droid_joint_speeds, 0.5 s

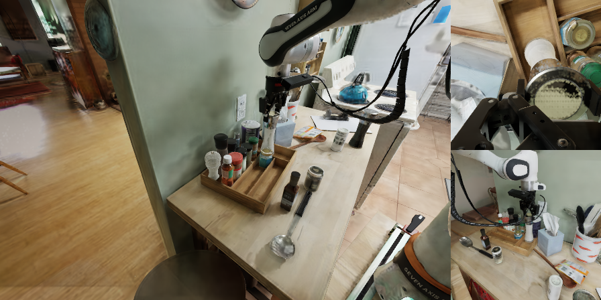R joints -3 8 -7 -111 2 119 -15, 580 -93 199, -3 0 -100, -6 100 0, 66. Camera 105 481 533, 67 -48 -57, -58 -81 0

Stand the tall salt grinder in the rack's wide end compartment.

[0.00, 0.03, 0.00, -0.04, 0.00, 0.06, 0.00, 0.71]
